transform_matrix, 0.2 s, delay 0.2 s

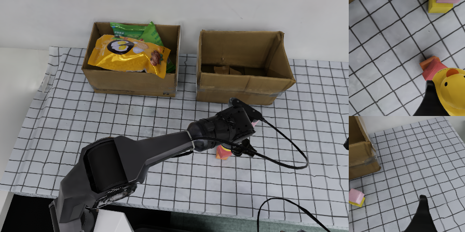R 221 -362 297, 69 -22 -69, -29 -96 2, 55. L 250 -93 125, 18 -14 -97, -53 -85 2, 41. Camera 2 41 787, 43 4 -90, 11 -99 1
right matrix: 0.662 -0.290 0.692 0.221 -0.185 -0.957 -0.224 -0.362 0.727 0.020 -0.687 0.297; gripper: 0.055
left matrix: 0.827 -0.533 0.178 0.250 -0.516 -0.846 -0.139 -0.093 0.225 0.023 -0.974 0.125; gripper: 0.041

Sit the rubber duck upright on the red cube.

right gripper: 0.056
left matrix: 0.832 -0.536 0.145 0.250 -0.529 -0.844 -0.086 -0.094 0.169 -0.006 -0.986 0.114; gripper: 0.037
